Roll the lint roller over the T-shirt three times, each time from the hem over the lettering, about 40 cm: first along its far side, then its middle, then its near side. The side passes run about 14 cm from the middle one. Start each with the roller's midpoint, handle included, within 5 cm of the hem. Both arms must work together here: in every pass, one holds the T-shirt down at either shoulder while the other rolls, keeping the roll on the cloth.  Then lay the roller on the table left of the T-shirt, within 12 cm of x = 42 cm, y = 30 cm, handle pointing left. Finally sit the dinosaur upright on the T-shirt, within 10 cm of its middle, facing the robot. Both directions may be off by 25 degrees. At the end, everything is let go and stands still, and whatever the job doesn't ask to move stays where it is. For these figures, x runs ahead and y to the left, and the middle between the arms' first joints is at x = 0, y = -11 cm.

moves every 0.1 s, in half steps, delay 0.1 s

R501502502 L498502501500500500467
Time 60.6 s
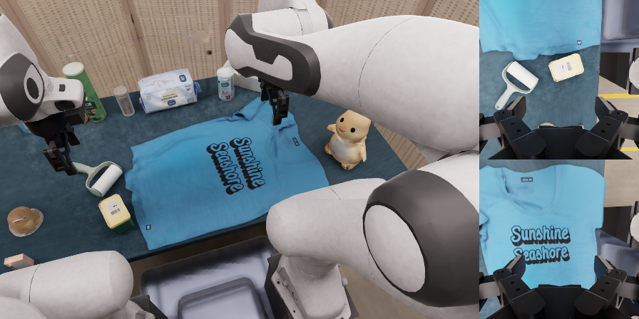C553 R519639394500600500527500404085e553555280 L403642358502600498527498404085e433555246

R501504504 L497504503501502498467
R506522523 L485516514500506494471
R511540541499500504500 L474528526499512489481
R521574575 L450552548499520483491
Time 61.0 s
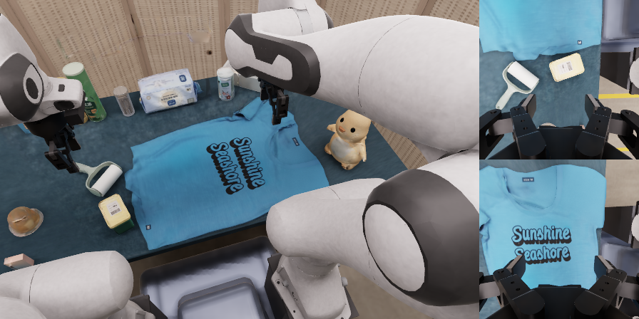C553 R519640395499600501527501404085e553555282 L402643359502600498526498403056e433554247

R532604601494498507500 L434572566497528476500
R543630623491498508500 L423590584496534470500
R547644637491496508500 L418600594493538467500
R544646647489496507500 L413606603494540465500
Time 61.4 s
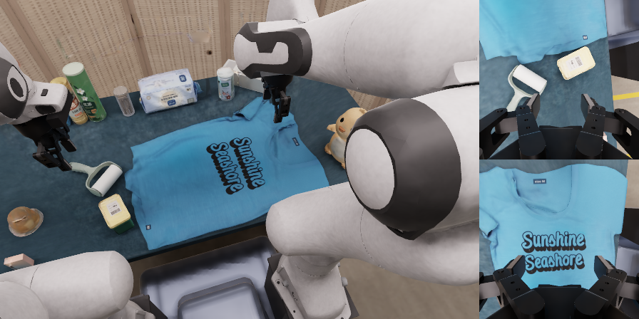C553 R524654410495600502526503404085e549549300 L392652366514599499510497401052e425549264

R540646652489496509500 L410608607493540467500
R537646655491496510500 L407608610495540467500
R538646659491496508500 L406610612495542469500
R538648659493496508500 L407608608493542467500
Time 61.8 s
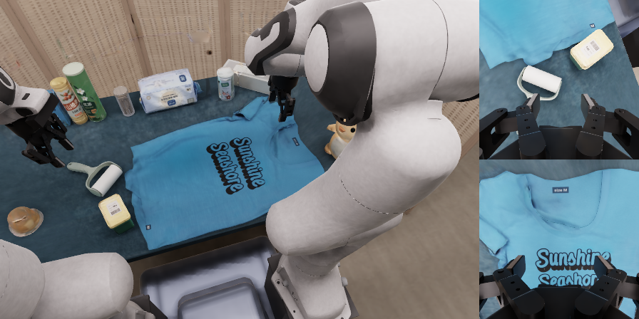C553 R529671427490600499527502404085e544548326 L380664377528596495493497400052e416548288

R538648659493496508500 L408608606493544467500
R535646648493496508500 L407604602493542467500
R534642639494496507500 L406602597493540467500
R523628611496496507500 L421586583495534469500
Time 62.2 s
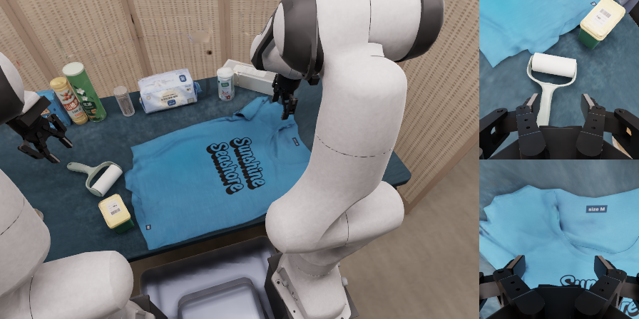C553 R535690447486599496527500404085e539557354 L368678390539591486473497404052e406558316

R514614586498496506500 L437572571497528474500
R504594556498496506500 L461548553497518480500
R498580535 L478528537500512485500
R495560524 L491510524499508489500
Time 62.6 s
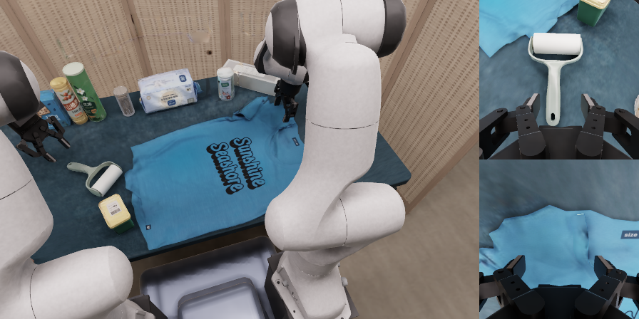C553 R538705457485599494528499404085e538568370 L359688399545587479461498408052e397572332

R495548517 L498502514500504492500
R496534513 L502500509500502492500
R497524512 L503502505500502492500
R499516510 L503504503500502492500
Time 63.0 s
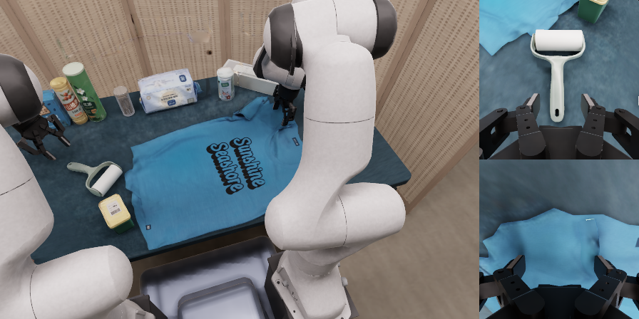C553 R537711459485599494528498404085e538572374 L358688401546586478459499409052e395575334

R500514508 L501506502
R500512508 L499506502
R500512506
R499510504
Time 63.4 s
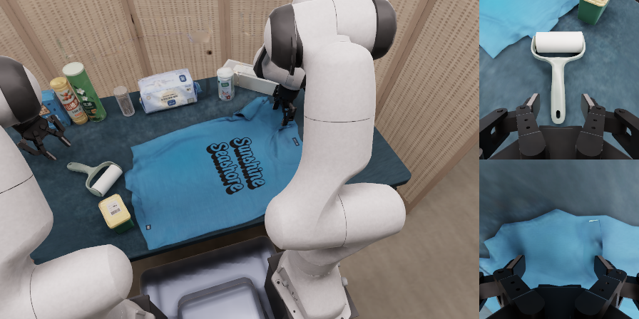C553 R537712459484598494529499404085e538573375 L358689401549585478458500409052e394576335

R499508502
L502496501
hold
hold
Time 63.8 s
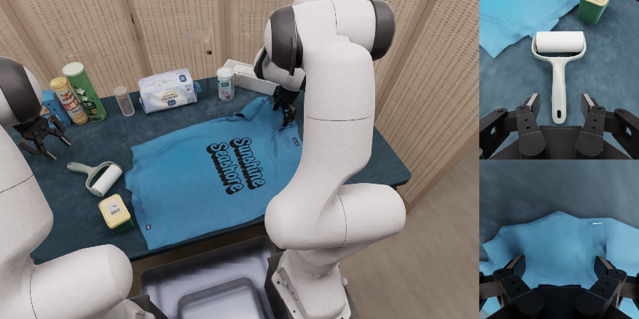C553 R537713460483598494529499404085e539574376 L358689401549584478458500409052e394577335

R500496500
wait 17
R499502496
R499506496
R499508496
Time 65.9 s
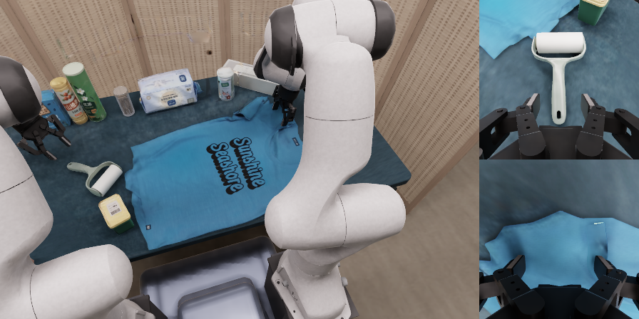C553 R537713460483598494529500404085e539574376 L358689401549584478458500409052e394576335

R499512496
R499516496
R499516496
R499518498
R501520498
R500524500
R500524500
R500526500
R499526502
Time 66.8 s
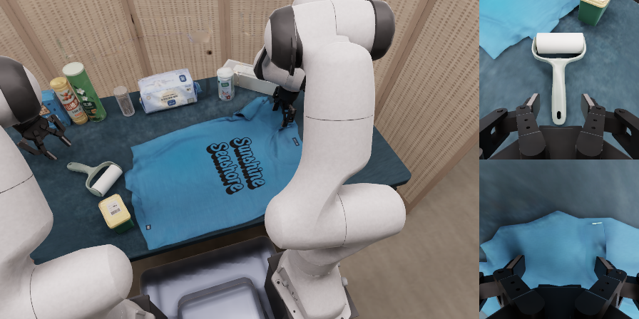C553 R537714459483598494529499404085e538574376 L358689401549584478458500409052e394576335

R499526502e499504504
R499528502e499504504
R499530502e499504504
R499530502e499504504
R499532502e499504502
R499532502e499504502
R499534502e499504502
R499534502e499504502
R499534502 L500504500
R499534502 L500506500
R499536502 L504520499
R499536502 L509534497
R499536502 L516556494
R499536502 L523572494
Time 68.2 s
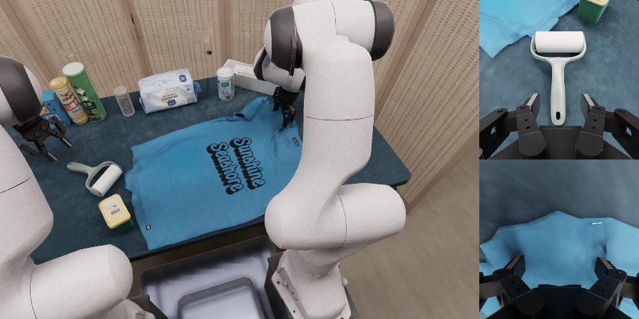C553 R537714459483598494529499404085e538574376 L359691400548585478459500409052e395576335

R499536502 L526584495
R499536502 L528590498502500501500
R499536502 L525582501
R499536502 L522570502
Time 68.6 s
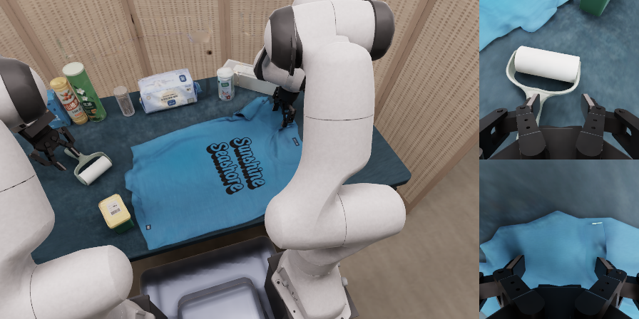C553 R537714459483598494529499404085e538574376 L362700399547585477459498409052e395578337

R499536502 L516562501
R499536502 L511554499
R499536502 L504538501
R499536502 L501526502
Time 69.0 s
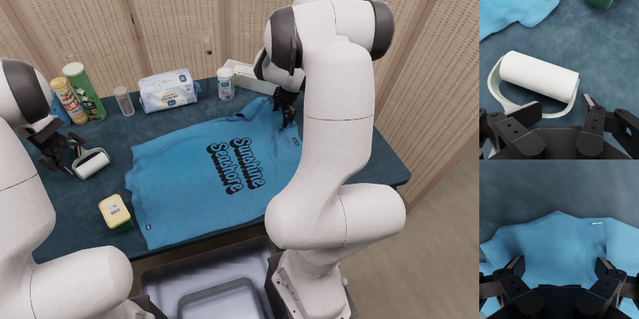C553 R537714459483598494529499404085e538574376 L365706398546586477459498409052e396579338

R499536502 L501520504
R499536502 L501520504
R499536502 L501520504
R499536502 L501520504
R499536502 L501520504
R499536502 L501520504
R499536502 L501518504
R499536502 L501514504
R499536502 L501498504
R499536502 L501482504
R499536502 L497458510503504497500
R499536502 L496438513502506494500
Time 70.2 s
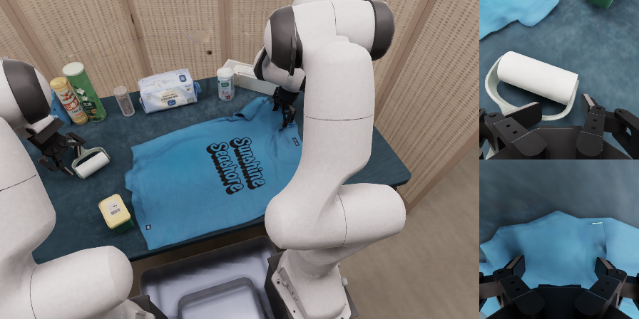C553 R537714459483598494529499404085e538574376 L364706398546586478459498409052e396579338

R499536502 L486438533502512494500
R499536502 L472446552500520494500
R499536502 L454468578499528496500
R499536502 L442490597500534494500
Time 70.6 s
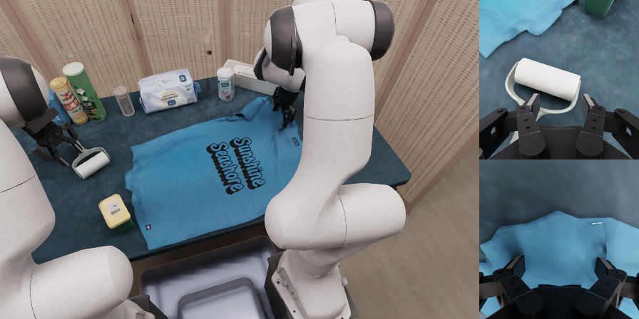C553 R537714459483598494529499404085e538574376 L363697403546586477455500410052e396579337

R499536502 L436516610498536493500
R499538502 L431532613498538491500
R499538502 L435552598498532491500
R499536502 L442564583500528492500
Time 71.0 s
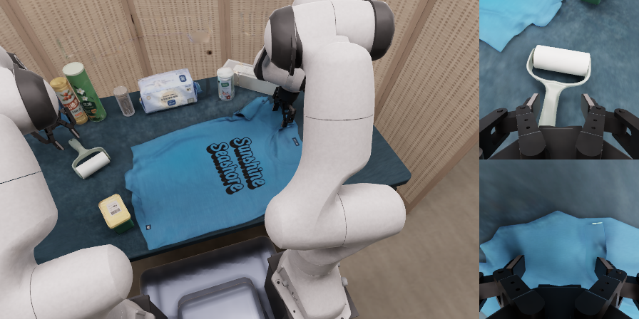C553 R537714459483598494529499404085e538574376 L358695415543585470442500418052e392591344

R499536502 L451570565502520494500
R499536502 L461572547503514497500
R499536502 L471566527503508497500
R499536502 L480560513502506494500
